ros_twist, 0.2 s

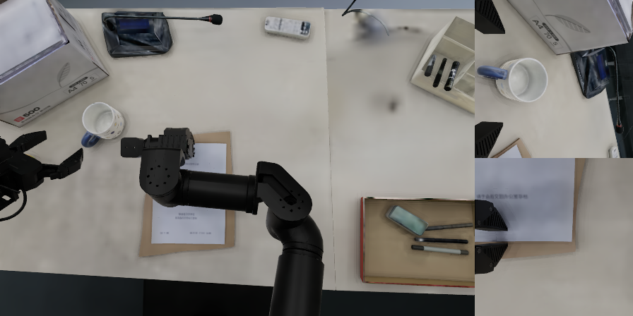R 474 6 27, 16 0 -99, 99 0 16, 18. L 466 302 153, 64 -29 -72, -41 -91 0, 108. Camera 295 -196 977, 15 6 -99, 1 -100 -6

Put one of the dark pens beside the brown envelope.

right_twist: {linear: {x: -0.002, y: -0.003, z: 0.004}, angular: {x: 0.00, y: 0.00, z: 0.00}}
right_gripper: {position: 0.030}
left_twist: {linear: {x: 0.000, y: 0.000, z: 0.000}, angular: {x: 0.00, y: 0.00, z: 0.00}}
left_gripper: {position: 0.108}
